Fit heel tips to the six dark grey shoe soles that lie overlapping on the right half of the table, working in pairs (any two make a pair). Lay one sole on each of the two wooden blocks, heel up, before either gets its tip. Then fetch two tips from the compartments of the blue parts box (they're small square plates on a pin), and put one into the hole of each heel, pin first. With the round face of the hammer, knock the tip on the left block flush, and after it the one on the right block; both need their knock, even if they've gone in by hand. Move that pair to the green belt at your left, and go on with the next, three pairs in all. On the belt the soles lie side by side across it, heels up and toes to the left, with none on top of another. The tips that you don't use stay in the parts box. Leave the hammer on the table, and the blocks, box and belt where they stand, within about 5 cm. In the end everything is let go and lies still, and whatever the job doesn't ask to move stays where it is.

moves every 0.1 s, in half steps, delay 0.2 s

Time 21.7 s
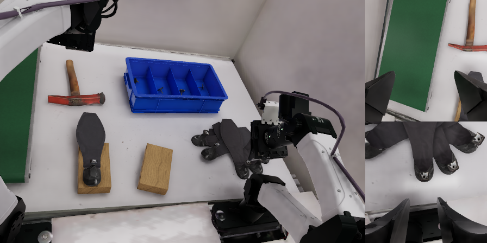C545 R605655378502587550598488517040 L454606390450557565586527543088

R497508528516490502500
R497508526516492502500
R499508527515492504500
R495500526514492503500
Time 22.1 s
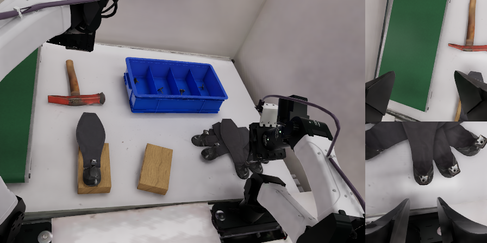C545 R606658378501586550598488518040 L454606390450557565586527543088

R493496527514492503500
R491492527514492502500
R492490525514492502500
R492492523514492502500
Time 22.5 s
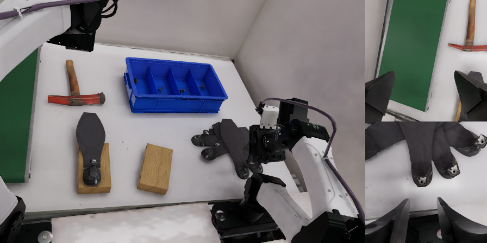C545 R606659379501586551598488518040 L454606390450557565586527543088

R492492523512492501500
R493494519512492501500
R494494515508494502500
R496496507506496501500
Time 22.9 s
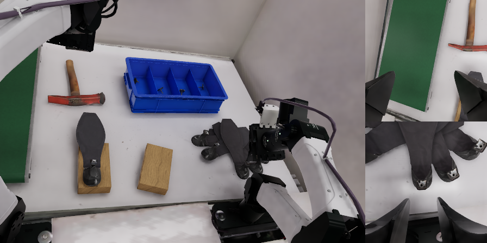C545 R606659381500584554597488519040 L454606390450557565586527543088

R499498504
hold
hold
hold
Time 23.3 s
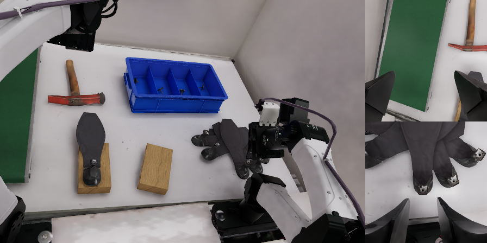C545 R605658382498583556597488521040 L454606390450557565586527543088

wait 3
R504518501
R505532505497502503500
R504540507
R503528511
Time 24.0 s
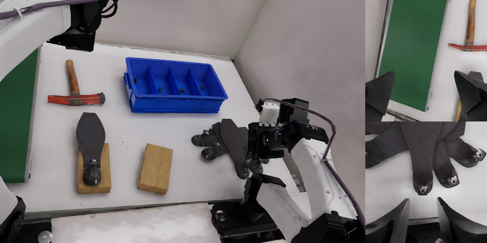C545 R605660381498583555597489521040 L454606390450557565586527543088

R498518514
R498516514
R499516510
R498516508
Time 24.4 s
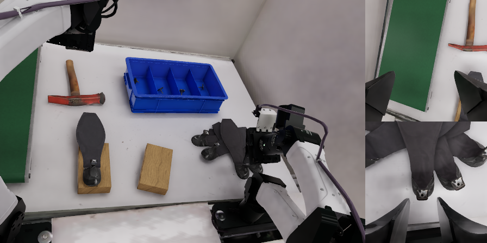C545 R606665382498583555597490520040 L454606390450557565586527543088

R499516506
R499514506
R499512506
R498506508
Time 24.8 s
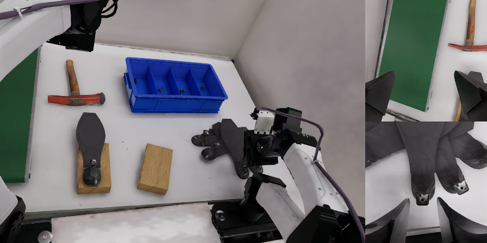C545 R606668382497584555597490520040 L454606390450557565586527543088

R498500508
R499498506
R499498504
hold
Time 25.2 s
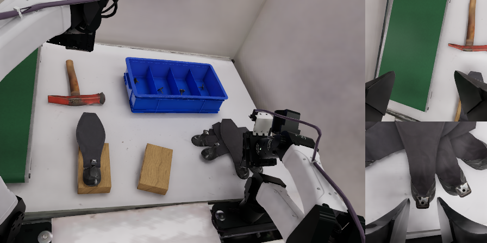C545 R606669383497583555597489520040 L454606390450557565586527543088

hold
R500500502500500500460
R500500502500500500460
R500500502500500500475
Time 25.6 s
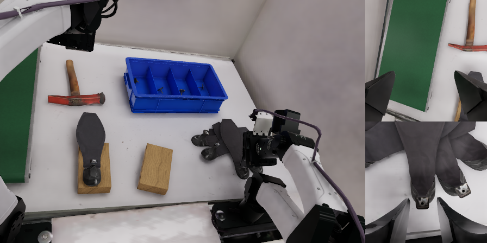C545 R606669383498583556597489520020 L454606390450557565586527543088

R500498502502500500487
R500498502502500500487
R500498502500500500487
R500470502
R500442502
R498394501
R496356499
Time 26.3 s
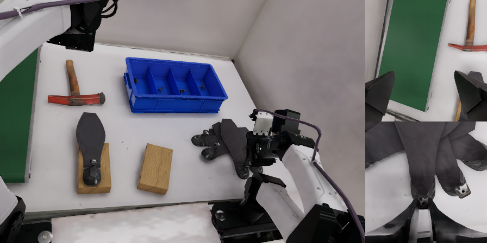C545 R606666383497583555597490520014 L454606390450557565586527543088

R459364483500504502490
R423394462491510504490
R405448445484516504490
R424480441483532502490
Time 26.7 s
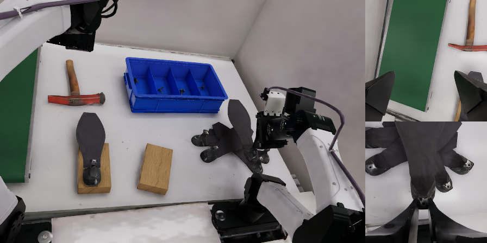C545 R598647385492580559596490527014 L454606390450557565586527543088

R449494456486548498490
R479492476495552497490
R473482485502548499490
R464478489506544500490
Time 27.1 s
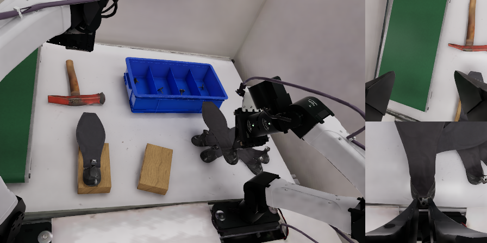C545 R582647376491587548595494529014 L454606390450557565586527543088

R446476484508538500490
R459476492508534502490
R460478496508534502490
R456476495508534502490
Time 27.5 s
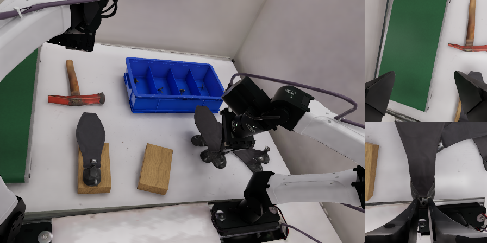C545 R572647371496589546598494520014 L454606390450557565586527543088

R438476490508530500490
R452480494508524500490
R454482494508524500490
R452478496508526502490
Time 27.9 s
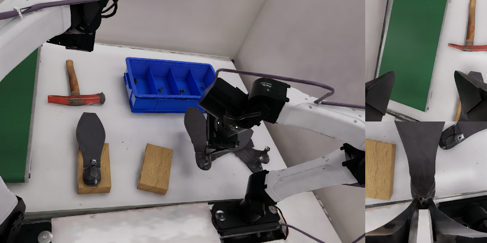C545 R560647368499590545599496510014 L454606390450557565586527543088

R434476491508524502490
R450480495508520500490
R455488497506520500490
R452494494506522500490
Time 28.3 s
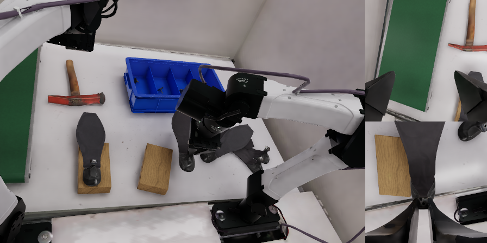C545 R549647365500590544600499504014 L454606390450557565586527543088

R442498491504522499490
R453498492504518499490
R469508498506514500490
R483512502506512501490
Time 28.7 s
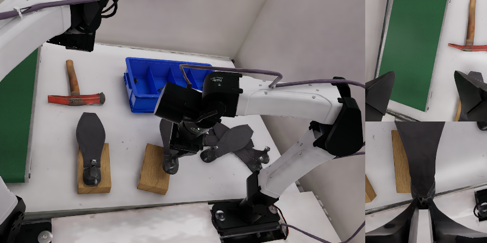C545 R539650362503590543600499496014 L454606390450557565586527543088

R487516503506508500490
R491520504507506498490
R497520503505504495490
R503518503506504493490
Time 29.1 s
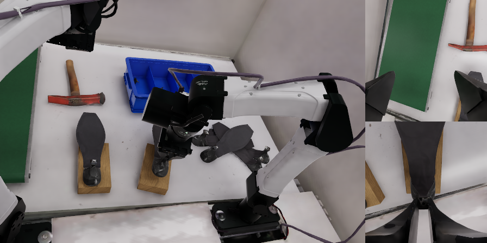C545 R535652361502590543600502493014 L454606390450557565586527543088

R507516504506502493490
R509516504506502493490
R511516505506502493490
R509516504506502491490
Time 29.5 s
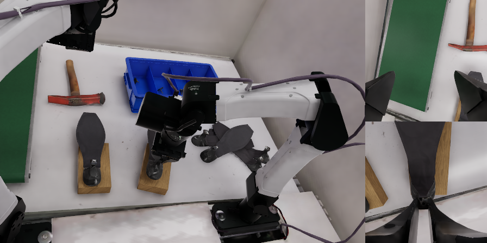C545 R533656361501590543600503493014 L454606390450557565586527543088

R511510505506502491490
R515506506506502491490
R519500507506502491490
R521498507506502491490
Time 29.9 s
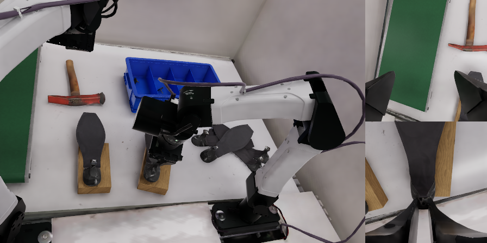C545 R532658360501590543600503493014 L454606390450557565586527543088

R521498507506502491490
R521498507506502491490
R521496507506502491490
R520496509506502491490
R516496508506502493490
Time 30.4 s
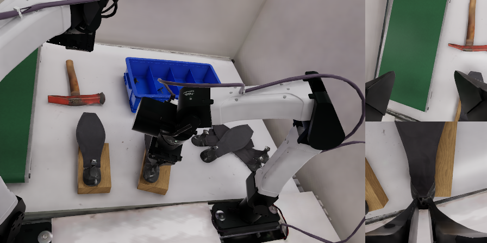C545 R532658360502590543600502492014 L454606390450557565586527543088

R511496507503502495490
R505498505
hold
hold
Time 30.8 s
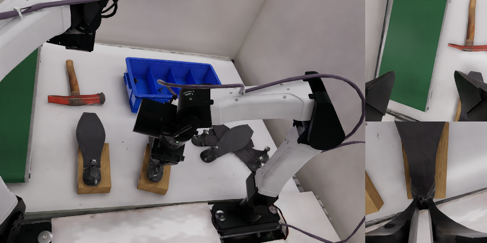C545 R534658361505589545600499491014 L454606390450557565586527543088

R496498501
R496498501
R496498501
R496498501
R496498501
R496498501
R496498499
R496498499
R498508500
R498516500
R500522498
R500528498
R504528499
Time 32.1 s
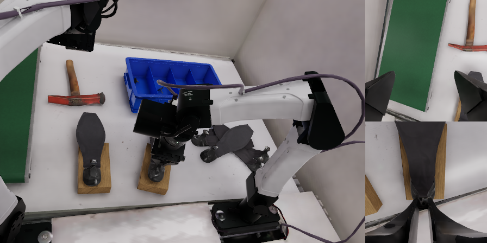C545 R534658361505589545600499491014 L454606390450557565586527543088

R504528499
R502528499
R502530499
R502528499
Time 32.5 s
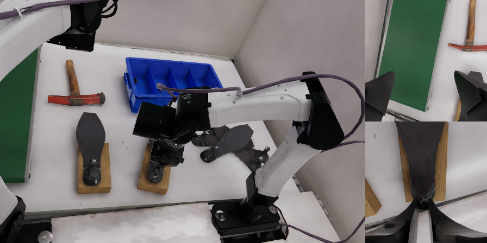C545 R534660361505589545600499491014 L454606390450557565586527543088

R502522499
R502516499
R502514499
R502514499
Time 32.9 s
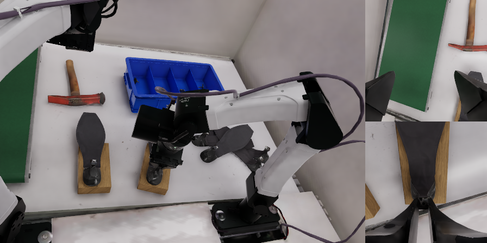C545 R534662361505589545600499491014 L454606390450557565586527543088

R505514497
R507514498
R507514498
R507514498
R507514498
R507514498
R506514500
R506514500
R507514498
R507514498500500500527
R507514498500500500527
R507512498498500500524
hold
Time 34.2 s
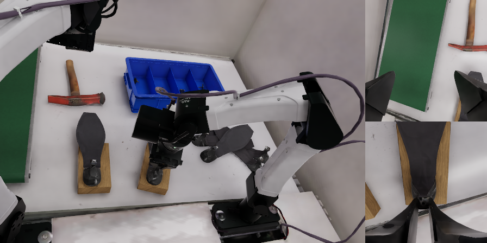C545 R535663361505589545600499491038 L454606390450557565586527543088

R494496499
R497496497
R499496498
R498452500
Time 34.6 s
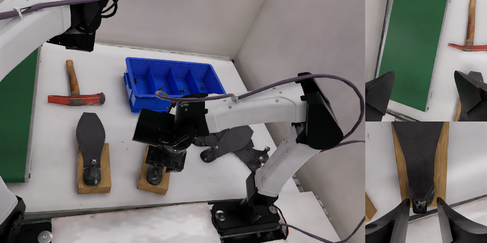C545 R535664361505589545600499491040 L454606390450557565586527543088

R498406500
R499380527500496502489
R506374555502494500489
R525414579503490497492
R531452588504486493500
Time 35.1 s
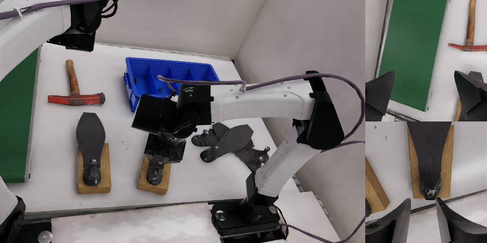C545 R531649367501589546599505490029 L454606390450557565586527543088

R527478587504480493500
R513484588505478497500
R501486591506478501500
R496486590507476506500
